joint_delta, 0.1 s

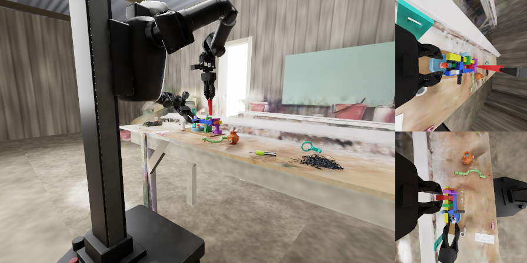R joints 55 -157 -48 -92 -12 -23 59, 471 -84 233, 8 -1 -100, 16 99 0, 17. L joints 132 155 134 -44 13 -12 -78, 512 75 66, -11 -83 -54, -99 13 0, 38. Camera -577 -840 258, 76 62 -18, 63 -77 0

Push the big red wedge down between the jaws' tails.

R500500500500500500500485 L501502499501499500501501
